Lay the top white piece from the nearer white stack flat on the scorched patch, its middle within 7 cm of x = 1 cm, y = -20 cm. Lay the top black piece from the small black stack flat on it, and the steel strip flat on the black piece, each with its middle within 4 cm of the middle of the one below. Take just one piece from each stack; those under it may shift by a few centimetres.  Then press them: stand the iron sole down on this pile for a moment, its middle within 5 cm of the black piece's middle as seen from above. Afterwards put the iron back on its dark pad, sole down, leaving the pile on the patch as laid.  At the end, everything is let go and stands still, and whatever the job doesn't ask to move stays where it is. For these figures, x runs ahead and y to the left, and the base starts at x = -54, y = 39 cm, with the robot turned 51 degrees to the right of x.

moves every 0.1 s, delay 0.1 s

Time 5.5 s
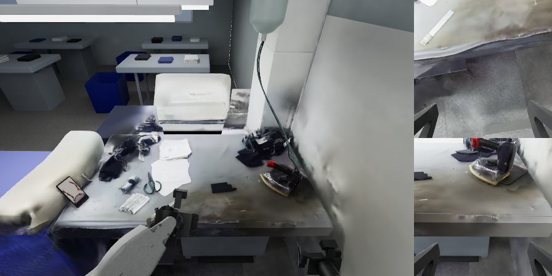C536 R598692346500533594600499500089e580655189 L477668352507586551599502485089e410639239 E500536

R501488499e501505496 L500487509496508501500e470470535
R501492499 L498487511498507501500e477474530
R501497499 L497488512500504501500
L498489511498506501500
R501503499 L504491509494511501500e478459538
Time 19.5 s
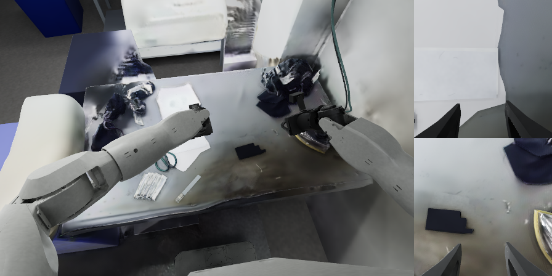C561 R579667359478586547592502539044e647617241 L492698366497596529597496523044e425611274 E492561

R549485500478501487500e549393565 L500497503
R548487499481502489500e540407553 L500499502
R547488499484503490500e534420542 L499503499
R547489500487504491500e529431532 L500503498
R545489501490504492500e524443524 L500502499
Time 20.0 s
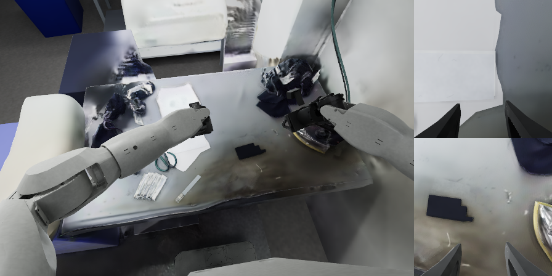C561 R580666359481591536591502542044e655602254 L493696367497595530597496523044e425609275 E492561

R539489502493504493500e519455516
R532490504496504495500e514468510
R521491506498503497500e508482505
R510493507 L501502499
R502496505 L500502499
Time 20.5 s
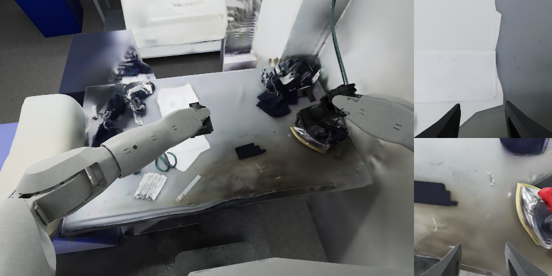C561 R592663359489595528592499538044e661587259 L493697367497595530597496523044e425609275 E492561

R499502499
R499502499
hold
hold
hold
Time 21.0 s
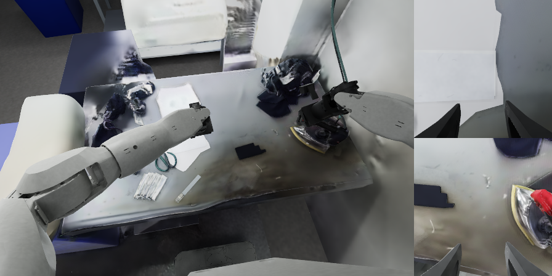C561 R593663360490595528593499538044e661587260 L493697367497595530597496523044e425609275 E492561

L504515503496500500500
L508528507493500500500
L511536509491500501500
L517533507492501500500
L517526505493501500500
L510522503496500500500
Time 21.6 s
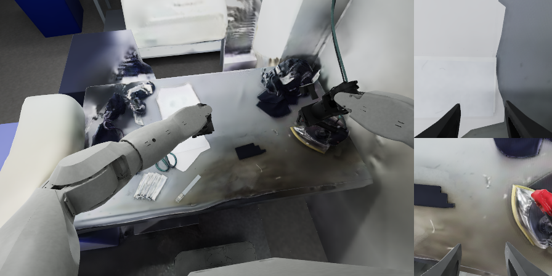C561 R593663360490595528593499538044e661587260 L494708371496598520597499524044e437611280 E492561

L507519502497500500500e525510499
L503518500e521511497
L502517496
L501513497
L501511499
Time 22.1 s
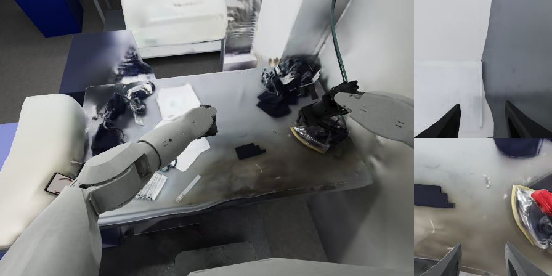C561 R593663360490595528593499538044e661587260 L498716372497599516597499524044e449614280 E492561

L499510499
L502510498
L504510497
L504509498
L501507498
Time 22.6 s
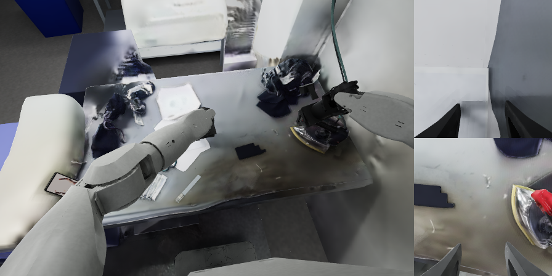C561 R593663360490595528593499538044e661587260 L497719372496599516597500525044e452615280 E492561

L500504498
L500504498
L500504498
L500504498
L500504498
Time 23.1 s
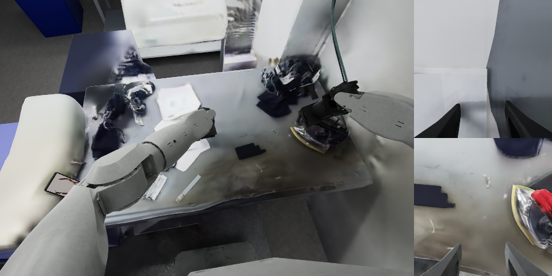C561 R593663360490595528593499538044e661587260 L497720372496599516597500524044e453615280 E492561

L500504498
L500503498
L500503498
L500503498
L500503498
L501503498
L501503498
L501502498
L500503498
L501503498
L501502498
L500502499
L501505499
L502507499
L499507499
L499506498
L500506497
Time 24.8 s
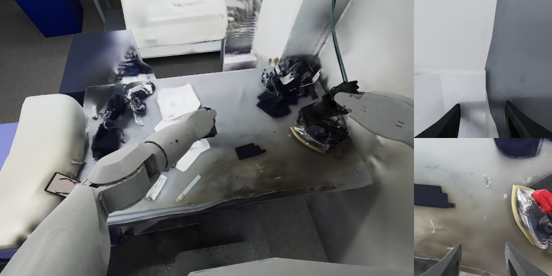C561 R593663360490595528593499538044e661587260 L497720373495599516597501523044e454615281 E492561

L501506497
L502506497
L501506497
L501506497
L501506497
L501506497
L500506497
L500506497
L500506497
L501506497
L501505497500500499460
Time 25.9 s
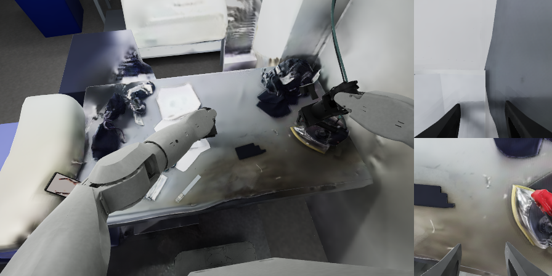C561 R593663360490595528593499538044e661587260 L497720373495599516597501523044e454615281 E492561

L500505497499500499460
L503504496499499498470
L501504494498499499489
L501503495499500500492
L500502495499500500492
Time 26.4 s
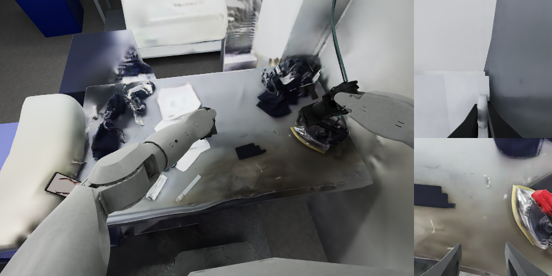C561 R593663360490595528593499538044e661587260 L498720373496599517597500524008e454615281 E492561

L501502495499500500492
L501502497
L499502498
L500502498
L500502498
L500502498
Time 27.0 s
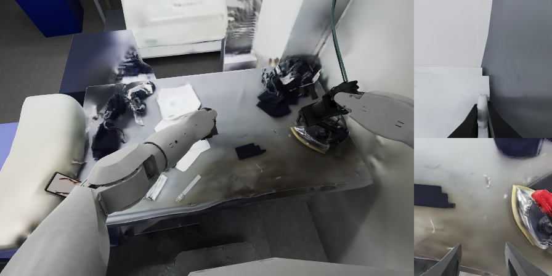C561 R593663360490595528593499538044e661587260 L499720373496599516597500524008e453615280 E492561

L500502498
L500502498
L500502499
L499502499
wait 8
L501489501500501497492
L503476501501501494492
L503466502503501493492
L502461507505500493492
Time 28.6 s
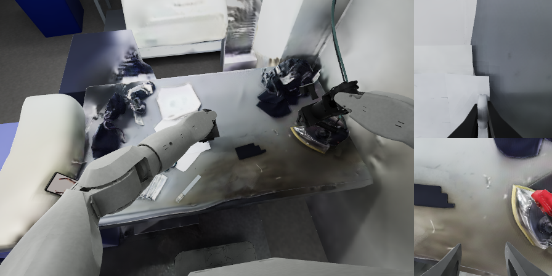C561 R593663360490595528593499538044e661587260 L502717367503599513598494521008e448615279 E492561

L512469500505502494492
L521477494504504497492
L520483495503504499492e497505495
L527488493503504498492e503508495
L530494487502504498492
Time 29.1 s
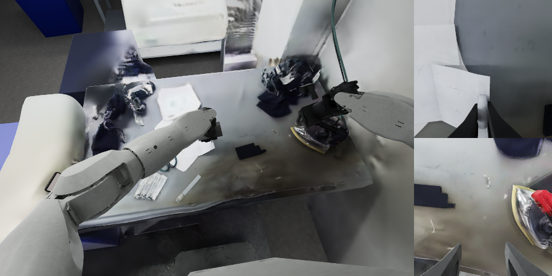C561 R593663360490595528593499538044e661587260 L508708363511598516598486517008e438616275 E492561

L530494486502504498492
L531493486503505498492
L531492486504505498492
L529492487504505499492
L527492484503505498492
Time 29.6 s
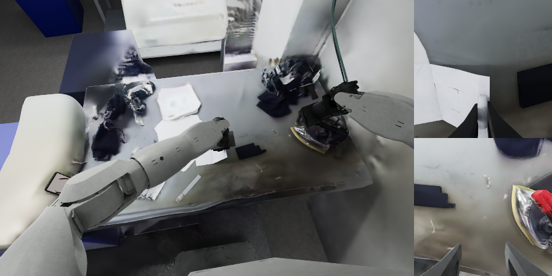C561 R593663360490595528593499538044e661587260 L522708351517598515598482509008e439620272 E492561

L526492483503506498492
L525493483503506498492
L521494481503506498492
L517494478503506498492
L516493477503507498492
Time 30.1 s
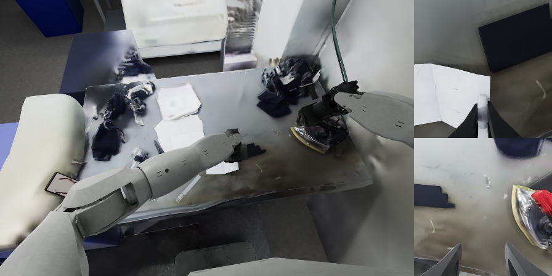C561 R593663360490595528593499538044e661587260 L534708339521597513598479499008e440622269 E492561

L516498479503506498492e495497502
L515502482503506499492e498497504
L513499490503505499492
L520501501503502499492
L523506508504500500492
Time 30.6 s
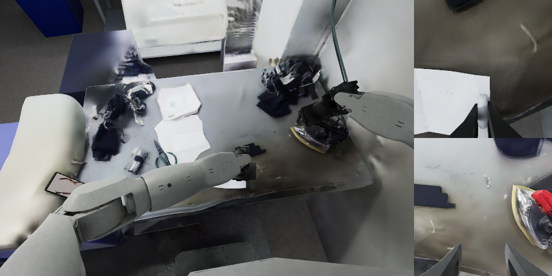C561 R593663360490595528593499538044e661587260 L542712320525596508596476487008e439624266 E492561

L522508508504500500492
L523505506503500500492
L516508506502499502492
L511507511503499503492
L510503513504499503492
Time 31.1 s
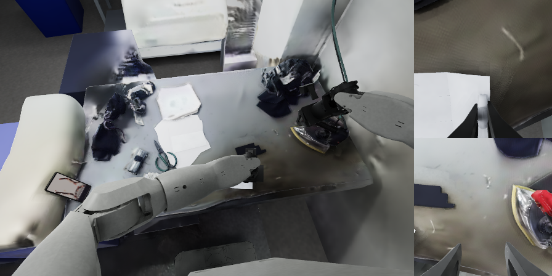C561 R593663360490595528593499538044e661587260 L550717320524597509596477487008e448626267 E492561

L507498513504499502492
L506498512503499502492
L504500512503499503492
L504501512503499503492
L507500511504499502492
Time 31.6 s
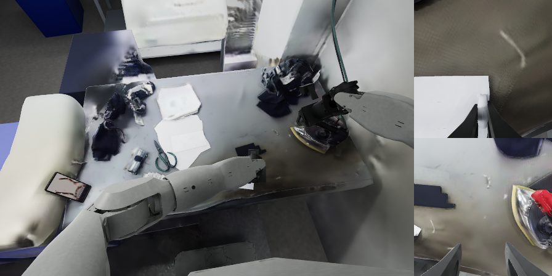C561 R593663360490595528593499538044e661587260 L552720321520597510597481487008e453627267 E492561

L506502510504499503492
L503501509503500503492
L501500508
L500500507
L501499507
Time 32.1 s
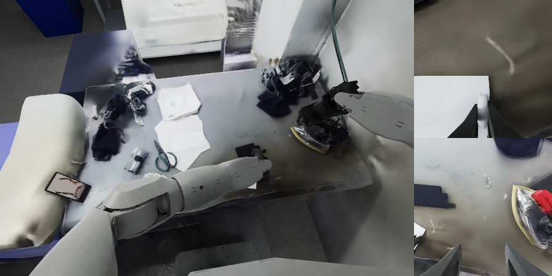C561 R593663360490595528593499538044e661587260 L555720321516598512598485487008e457627268 E492561

L500499508
L499499508
L498499507
L498499507
L499499506
L499500505
L499500504
L499500503
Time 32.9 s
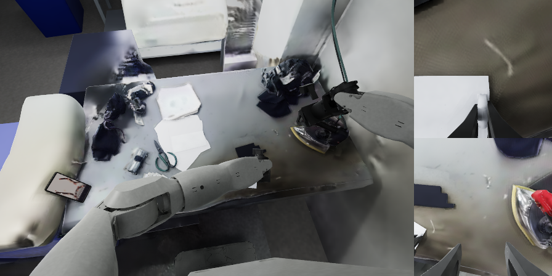C561 R593663360490595528593499538044e661587260 L556720322516598513598485487008e458627268 E492561

L499500502
hold
L500499500500500500537
L500496500500500500537
L497482500500500499528
Re503488506 L494469500500499500508
Re504485507 L495476500
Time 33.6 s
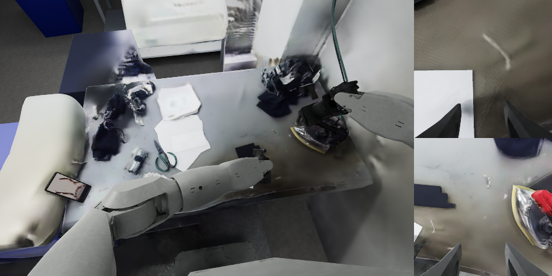C561 R592664359490596528593499538044e662586260 L555718320516598513598486486043e455627268 E492561

R501498503e504485507 L487479504502503500500
R504490509503500500500 L476481500503506501500
R504495505 L470478497504508501500
R493512494499500500500 L462482499504507503500
R482523488497500501500 L461483500504506503500
